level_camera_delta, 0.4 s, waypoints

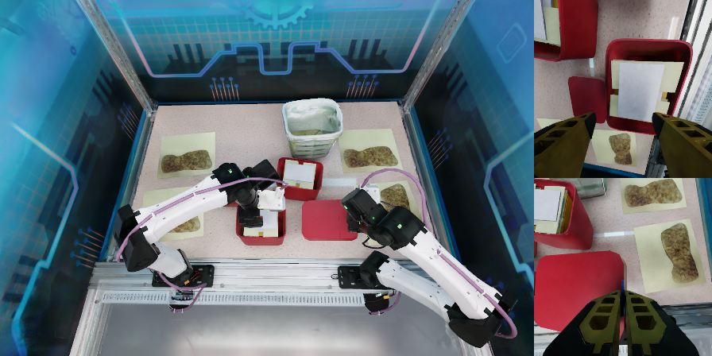R 246 804 301, 4 87 50, 100 -1 -8, 3. L -64 805 331, 13 98 13, 4 13 -99, 74. Camera 975, -3 88 48, 100 4 0

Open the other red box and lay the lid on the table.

R505595508500503501497 L488521485490505509501
